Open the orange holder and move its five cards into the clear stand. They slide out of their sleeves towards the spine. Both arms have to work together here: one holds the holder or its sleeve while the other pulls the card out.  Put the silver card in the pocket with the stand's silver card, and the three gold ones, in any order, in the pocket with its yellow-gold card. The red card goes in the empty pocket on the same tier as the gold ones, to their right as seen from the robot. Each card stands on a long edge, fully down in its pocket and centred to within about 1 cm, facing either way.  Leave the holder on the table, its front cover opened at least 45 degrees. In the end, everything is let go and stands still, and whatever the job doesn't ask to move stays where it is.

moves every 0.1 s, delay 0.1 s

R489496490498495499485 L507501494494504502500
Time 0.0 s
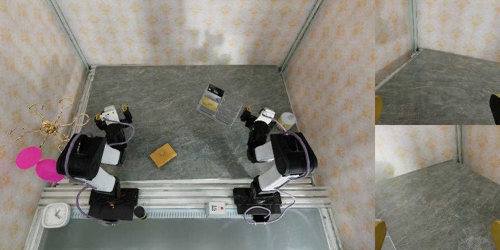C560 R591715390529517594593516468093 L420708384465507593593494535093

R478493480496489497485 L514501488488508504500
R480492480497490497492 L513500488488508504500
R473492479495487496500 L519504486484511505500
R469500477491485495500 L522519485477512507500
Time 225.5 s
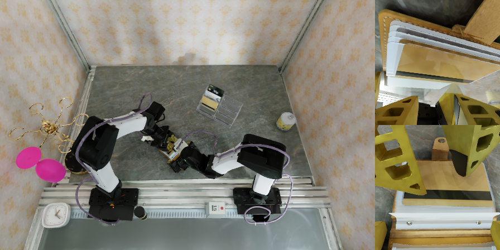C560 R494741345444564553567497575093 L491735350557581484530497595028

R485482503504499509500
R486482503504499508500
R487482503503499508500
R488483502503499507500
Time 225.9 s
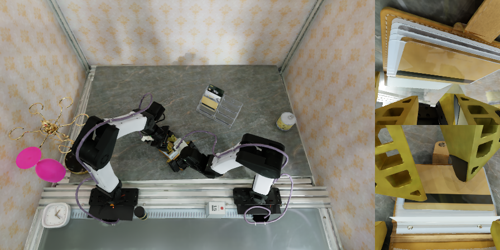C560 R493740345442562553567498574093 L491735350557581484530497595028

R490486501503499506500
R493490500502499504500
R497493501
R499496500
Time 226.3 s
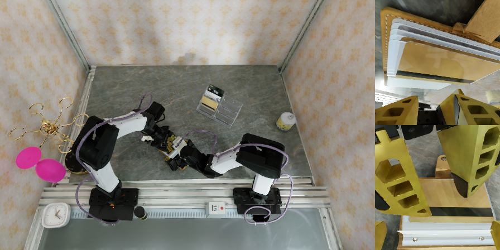C560 R491738346440558554567500574093 L491735350557581484530497595028

R500497500
R500497500
R500497500
R500497500
R500498500
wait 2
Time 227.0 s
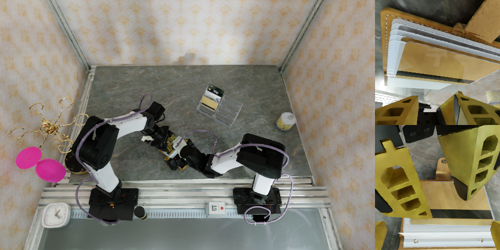C560 R490737346439558555567500575093 L490735350557581484530497595028

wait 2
R503500502 L502501502500502500500
R505500504499501500500 L505501504
R506501504 L507500506500503500500
R508503504499501499500 L508497507501504499500
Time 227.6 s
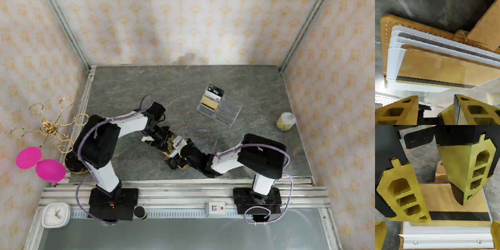C560 R490736347439557555567500574093 L491736350556581483530499595028

R507505502 L508496506501504499500
R506506500 L506497503501504499500
R505506498 L505498499500503499500
R505507497 L504498498
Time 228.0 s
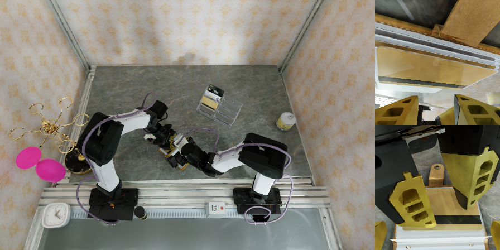C560 R491735349440556557568500573093 L493737352556581483532498595028

R505507497 L503498498
R505508497 L503498498
R505509497 L503499498
R505510497 L503500498
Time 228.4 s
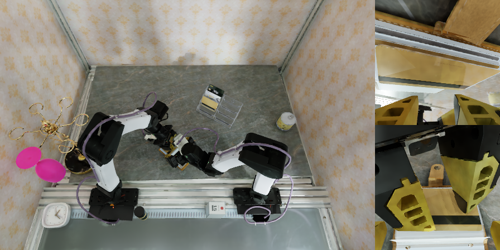C560 R491735349439556556568500573093 L493737351556581482533498594028

R505512497 L503501498
R505514497 L503502499
R504514497 L502502498
R504514497 L501502498
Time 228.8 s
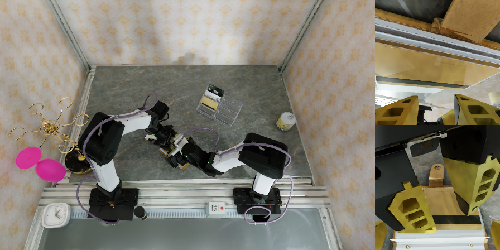C560 R491735349439556556568500574093 L494737351556581482533498594028

R505515497 L501501498
R505516497498500497500 L501501498
R506516497498500497500 L500501497
R505514497498500497500 L500501497
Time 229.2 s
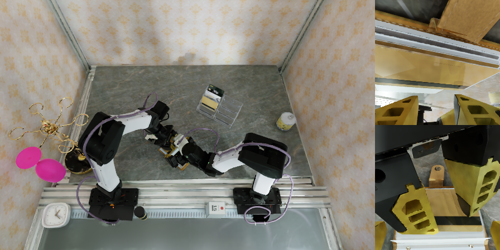C560 R491736349439556556568500574093 L494737352556581483533497594028

R503509498 L500501497
R501503499 L500501497
L500501497
hold
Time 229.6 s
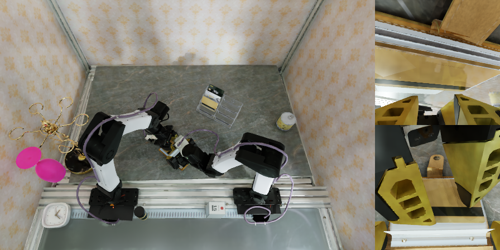C560 R492739348440558555567500574093 L494738351556581482534498594028

hold
hold
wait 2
L500501499
L500502499
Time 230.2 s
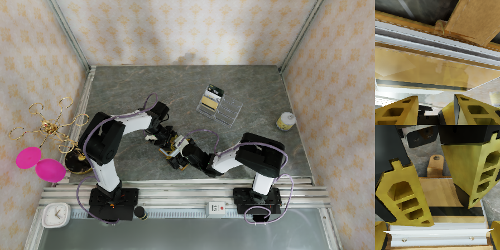C560 R492739348440558555567500574093 L494738351556581482534498594028

L500503500
L500503500
L500503500
L499503500
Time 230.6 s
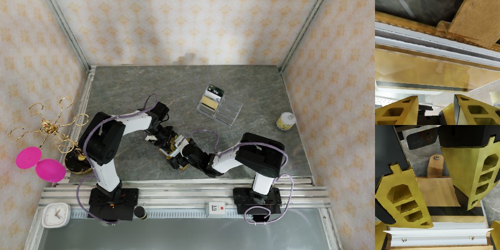C560 R492739348440558555567500574093 L494738350556580482534498594028

L499503500
L499503500
L499503500
L499502500
L499502500
L499502500
L499502500
L499502500
L499502500
L499502500
L499502500
L499502500
L499500501
L499498502
L498498502
L498499502
L498500502
L498501502
L497502501
L497503501
L496504500
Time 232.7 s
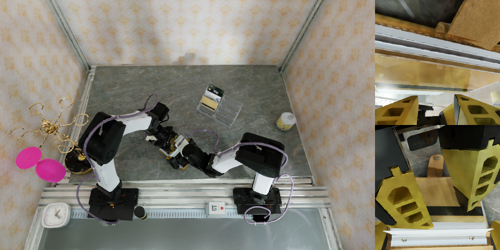C560 R492739348440558555567500574093 L494738350557580482534497594028

L496505500
L496506500
L496505500
L495505500
L495505500
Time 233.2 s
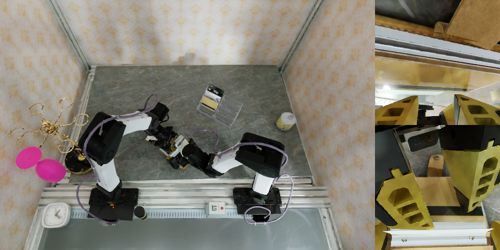C560 R492739348440558555568500574093 L494738350557580482535497594028

L495505500
L495505500
L495505500
L495505500
L495505500
L495505499
L495505499
L495505499
L495505499
L496505499
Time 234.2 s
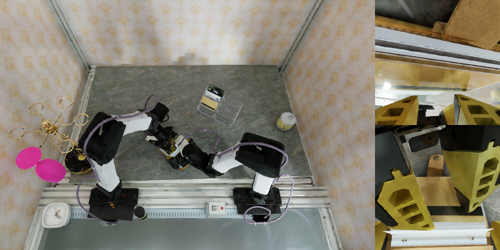C560 R492739348440558555568500574093 L495738350558580482535496594028

L496506498
L497506498499500502500
L498506497
L498506496
L499505495498500502500
L499505494498501501500
L500505493497501501500
L500505492497501501500
L500505492496501501500
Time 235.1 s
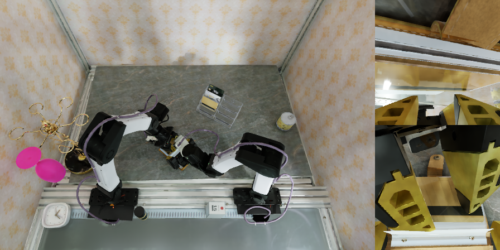C560 R492739348440558555568500574093 L495738350558579482535496594028

L500505492496501501500
L499505492497501502500
L498505492497501502500
L498505492497501502500
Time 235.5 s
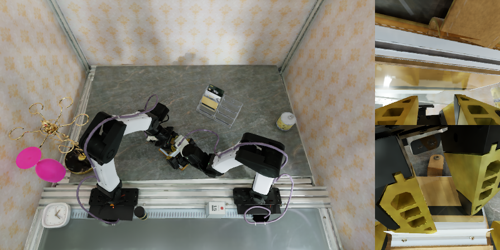C560 R492739348440558555568500574093 L495738350559578482535495593028

L498505492497501502500
L498505492497501502500
L498505492497500503500
L498505492497500503500
L498504492497500503500
L498504492497500503500
L498504492497501503500
L498504492497500503500
L497504493497500502500
L496503495497500502500
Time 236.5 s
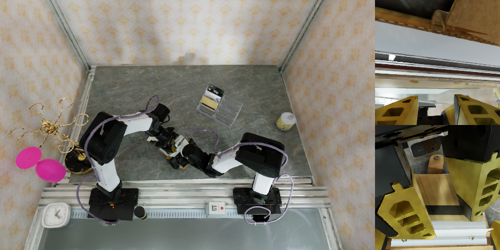C560 R492739348440558555568500574093 L496739349559578480537496593028

L496502498498499502500
L496501500498499502500
L496501500
L496501500
L497501499
L497500499
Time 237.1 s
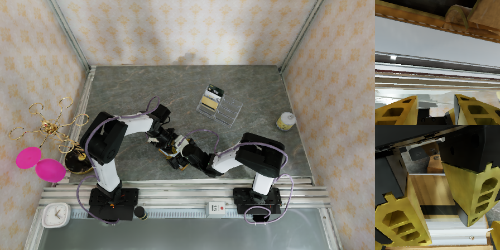C560 R492739348440558555568500574093 L496739348559578479537497593028

L497501499
L497501499
L497501499
L498501500
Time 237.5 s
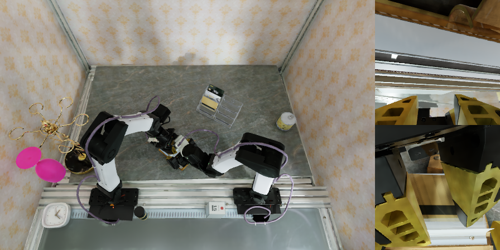C560 R492739348440558555568500574093 L496739348559578478537498593028

L498501500
L498501500
hold
hold
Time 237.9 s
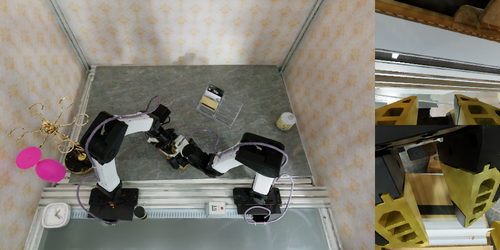C560 R492739348440558555568500574093 L496739348558578478537499593028

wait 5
R501499499 L498496502500499500484
R502497497 L497492503500499500484
R504496496 L497488504500500500491
R506493495 L498485506
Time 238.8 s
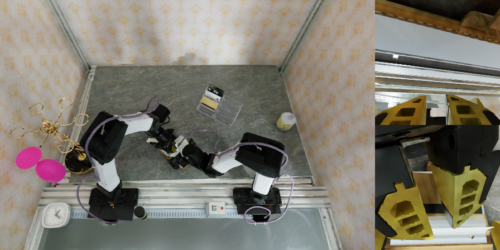C560 R493739348440558555568499574093 L495739347557579476537501593013

R509489494 L499483508
R510486493 L501482510504500497500
R513486491500500501500 L503481512506503496500
R514487490 L504481514508506495500
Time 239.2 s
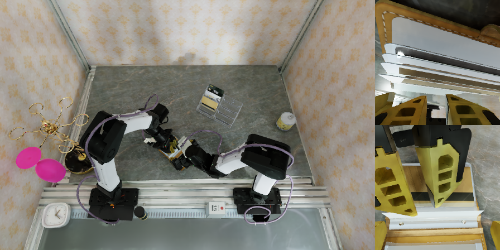C560 R497738346441559555568500574093 L492739346554580473536507593012

R516489489499500499500 L504480516511512495500
R516492488 L507480516513518494500
R515496488 L510480516514524493500
R514499489499500498500 L512480514515527492500
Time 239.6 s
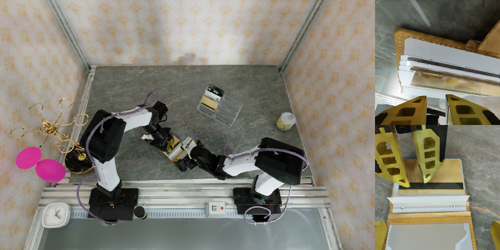C560 R502735343441560554568500574093 L488738347546584471545506589012

R512499490 L512480513515529491500
R511498492 L513480511515530490500
R510497492 L515481510515530490500
R510498493 L517481509515531490500
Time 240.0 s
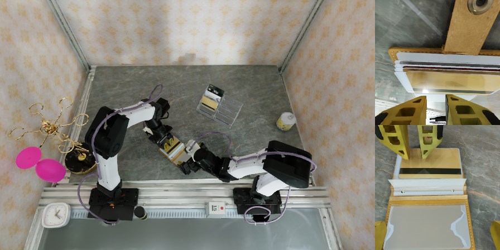C560 R506736340442562553567500574093 L485737349536588467565502576012

R509499494500500500500 L518482510515531491500
R508499494 L520483509515531491500
R505498496 L520484509515531490500
R503497497 L520485508514531490500
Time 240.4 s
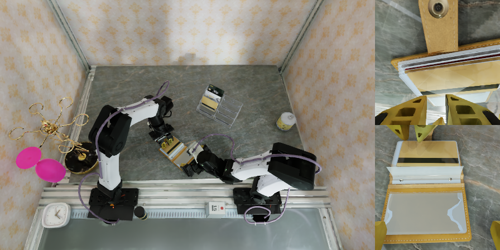C560 R509737339442563552567500574093 L484736350524591466584498555012

R500496498 L521485509514531490500
R499495498 L523486509514531490500
R499496499 L523486509514531490500
R499496499 L524487509514531491500
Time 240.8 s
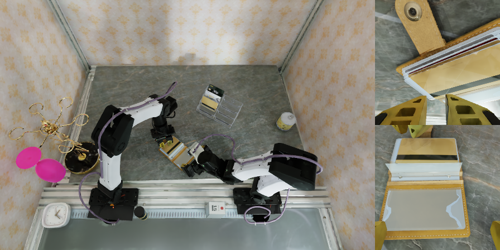C560 R509737338442563552567500574093 L483736349513594467596497529012

R500496499 L524488509514530491500
R500497500 L525489509514530491500
L525489509513530490500
L526489509513530490500
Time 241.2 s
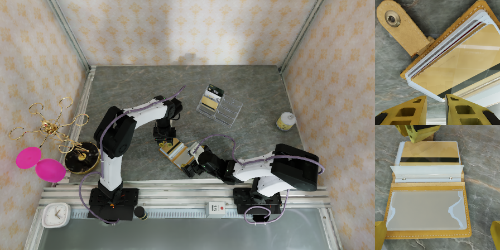C560 R509736338441562552567500574093 L482736349502596472600499502012

L527489509514530490500
L528489509514530490500
L528489509514530490500
L528490509515530489500
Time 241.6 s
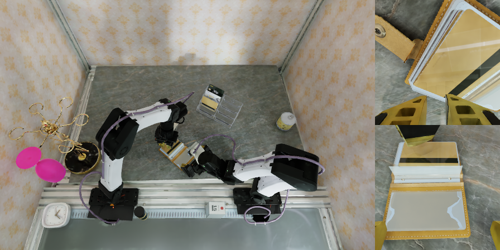C560 R509736338442562553567500574093 L482737348491597479597503474012

L529490509515530488500
L531490509516531487500
L534487511517531486500
L535487511517531485500
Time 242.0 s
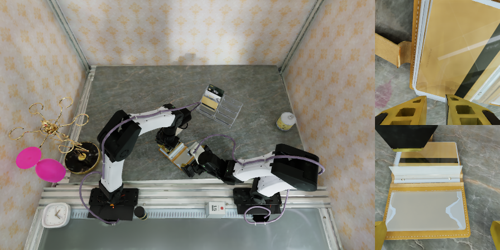C560 R509736338442562553567500574093 L480739347482597487585509449012

L535487511514523484500
L535487511511514483500
L535488511508508483500
L535488511507506483500
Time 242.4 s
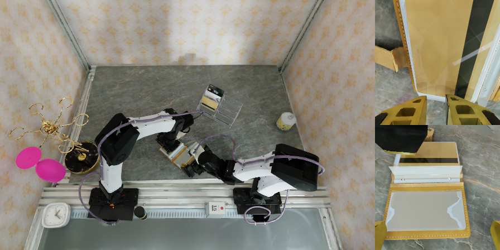C560 R509736338442562553567500574093 L480739347479598496574513434012

L535487510507505483500
L536487510507504483500
L534488510507503484500
L529489509506502486500
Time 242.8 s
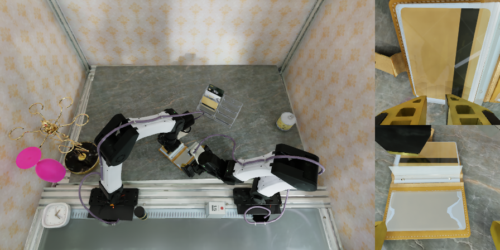C560 R509736338442562553567500574093 L482738348482598500572513432012

L521492508504500489500
L514496506502500493500
L509498504501500496500
L505499503
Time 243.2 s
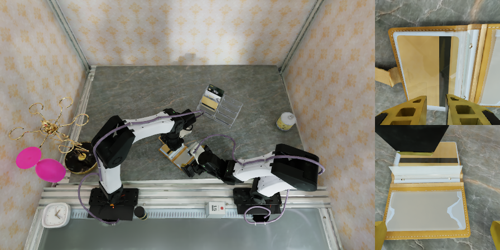C560 R509736338442562553567500574093 L488736349492600503572508431012

L502499502
L501499502
L501499502
L500499501
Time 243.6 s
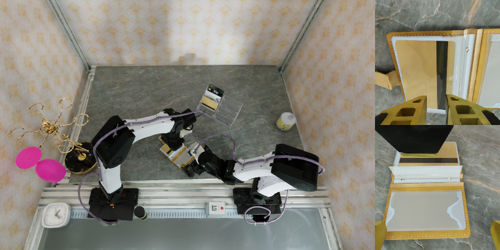C560 R509736338442562553567500574093 L489736350493600504572508431012

hold
hold
hold
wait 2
R499503497502500501460 L499503499
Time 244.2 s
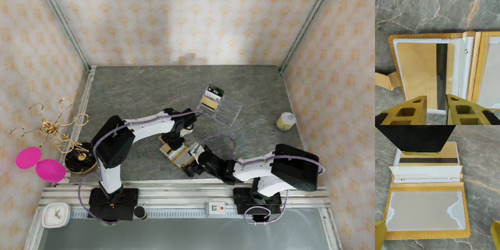C560 R509736338442562553567500574093 L489736350494600504572508431012

R498505495503500503460 L499506498
R497506494504500504476 L499508498
R493502496504500506500 L499510497
R490496500504501507500 L498512497
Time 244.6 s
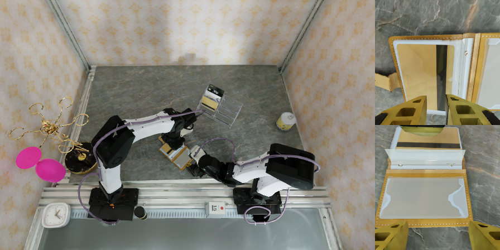C560 R511740336443563553567497575052 L489736350494600505572507431012

R489494502503501507500 L497513496
R491494502503501507500 L496514495
R493497501502501506500 L496515495
R495498500502500504500 L496516494498499502500
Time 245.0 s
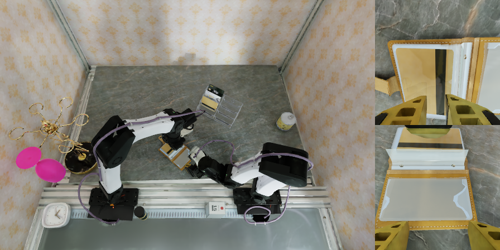C560 R510741336442560554567498574051 L490736351495600506572507431012

R496500499 L495517494497499502500
R498501498500500501500 L495518493497500503500
R500503497500499500500 L495518492496500503500
R500503497 L494517492496500504500
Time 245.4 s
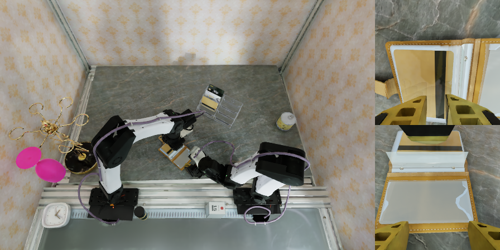C560 R509741337441559555568499574051 L490737351496600506572507431012

R500503497 L494517492496500504500
R500503497 L494517492496499504500
R500503497 L494517492496499504500
R500503497 L494517492496500504500
R500503497 L494517492496500504500
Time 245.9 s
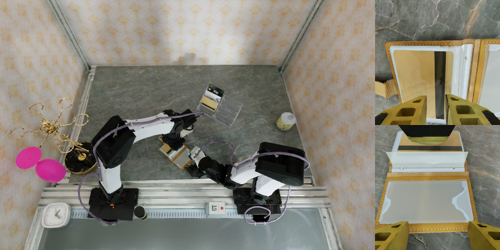C560 R509741337441559555568499574051 L490738351496600506572507431012

R500503497 L495514493497500503500
R500503497 L496510495497499502500
R500503497 L496510495497499502500
R500503497 L496509495497500502500
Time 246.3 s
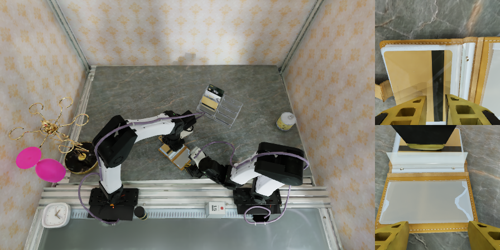C560 R509741337441558556568498573051 L489739350495600505572507431012

R500503497 L496509495498500502500
R501503498 L496509495497500502500
R500503498 L496509495498500502500
R501502498 L496509495498500502500
R501502498 L496509495497500502500
R501502498 L496509495497500502500
R501502499 L496509495497500502500
R501502499 L496509495497500502500
R501502498 L496509495498500502500
R501502499 L496509495498500502500
R502503499 L498509494497500501500
R503503498499500498500 L499509492496500501500
R504504498 L501509491495500500500
R504505498 L503509490495501499500
R504504498 L503509490495501499500
R504504498 L503509490495501499500
R504505498 L502509490495501499500
R504505498 L502509490495501499500
R504504498 L502509490495501499500
R504505498 L502509490495501500500
R504504498 L502509489495501500500
R503503499 L502509489495501500500
R503503499 L502509490495501499500
R503503499 L503509490495501499500
R503503499 L502509490495501499500
R503503499 L502509490495501499500
R503503499 L502509490495501500500
R503503499 L502509490495501500500
R503503499 L502509490495501499500
R503503499 L502509490495501499500
R503503500 L502509490495501499500
R502503500 L502509490495500499500
R502503500 L502509490495500500500
R502503500 L502509490495501500500
R502503500 L502509490495501500500
R502503500 L503509490495501499500
R502502500 L502509490495501499500
R502502500 L502509490495501499500
R502502500 L502509490495501499500
R502502500 L504509488495501499512
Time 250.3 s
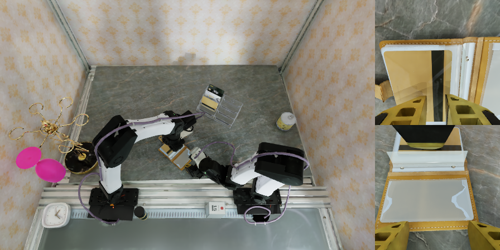C560 R510741336441558556568499573051 L489739350495600505572507431012

R502502500 L505509487495501500512
R502502500 L504509487495500500508
R502502500 L502509490496499500500
R502502500 L502508491496499500500
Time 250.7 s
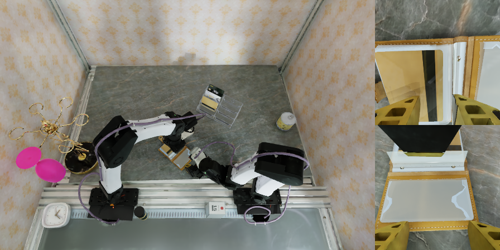C560 R510741336441558556568499573051 L491739349495600505571507430025

R502502500 L502509491496499500500
R502502500 L501509491496499500500
R502502500 L502508491496499500500
R502502500 L501509491496499500500
R502502500 L501509491496499500500
R502502500 L502509491496499500500
R502502500 L501508491496500500500
R502502500 L501508491495500500500
R502502500 L501509491495500500500
R502502500 L501508491496500500500
R502502500 L501509491496500500500
R502502500 L502508491496500500500
R501503500 L502506494498500500514
R501504501 L503503497500500500514
R501505501 L501498499500499500507
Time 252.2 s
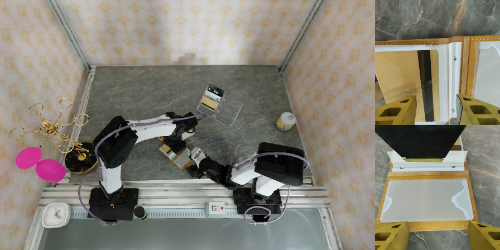C560 R510741336441558556568499573051 L492739348496600504571506429035

R500505501 L498493502
R500506501 L497491503
R500507502 L496490504
R500506502 L490490509
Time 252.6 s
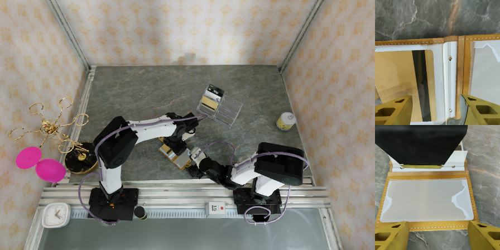C560 R510741336440558556568499573051 L492739348496600504570506429038

R499505502 L485490512499497501500
R499504502 L483490513498497501500
R499504502 L481491513499498501500
R499504502 L484494510
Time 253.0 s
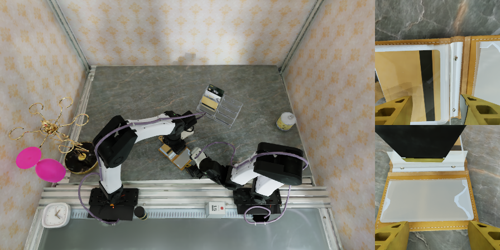C560 R510741336440557556568500573051 L491739349497600502572504430038

R499504502 L488496506
R499504502 L491499503
R499504502 L492501503
R499504502 L493503503500500502500
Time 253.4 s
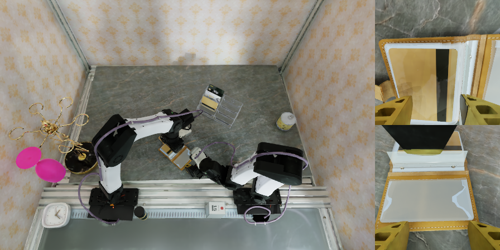C560 R510741336440557556568500573051 L489739350497600502572503431038

R499504502 L492505502
R499504502 L491507501499500503500
R499504502 L490510499498500504500
R499504502 L490510499498500504500
R499504502 L490510499498500504500
R499504502 L490510499498500504500
R499504502 L490510499498500504500
R499504502 L490510499498500504500
R499504502 L490510499498500504500
R499504502 L490510499498500504500
R499504502 L490510499498500504500
R499504502 L490510499498500504500
R499504502 L490510499498500504500
R499504502 L490510499498500504500
R499505502 L490510499498500504500
R499505502 L490510499498500504500
R499504502 L490510499498500504500
R499504502 L495504499499500502500
R499504502 L500499500500500500500
R499505502 L500495500
R499504502 L499492501
R499504502 L498490502
R499504502 L498488502
R499504502 L496488503
R499504502 L494489504
R499504502 L493490505
R499505502 L492490505500499501500
R499505502 L492491505
R499504502 L493492505
R499504502 L493492505
R499504502 L493492504
R499505502 L493492504
R499504502 L493492504
R499504502 L494492504
R499504502 L497493503
R499505502 L498493503
